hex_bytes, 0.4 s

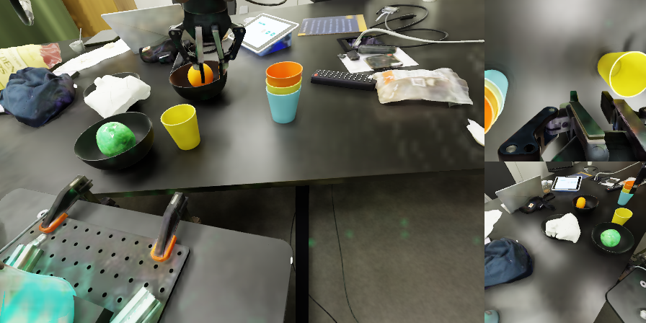R -91 210 463, -14 99 -3, -98 -14 -12, 29. Camera 361, -10 71 70, 99 14 0

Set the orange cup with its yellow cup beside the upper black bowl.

79F2FE68E800800800A6C
